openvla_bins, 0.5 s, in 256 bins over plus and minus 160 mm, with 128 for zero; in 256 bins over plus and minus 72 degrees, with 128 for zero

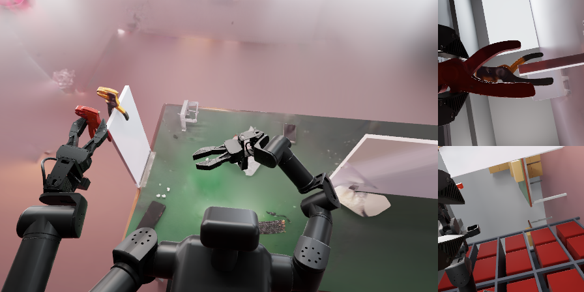R -83 57 955, -94 26 -20, 32 63 -71, 44. L -401 -80 816, 15 -81 57, -96 -24 -10, 44. Camera 1222, 3 -57 -82

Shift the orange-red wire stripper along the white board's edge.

128 128 128 128 128 128 107 128 123 132 128 126 128 0
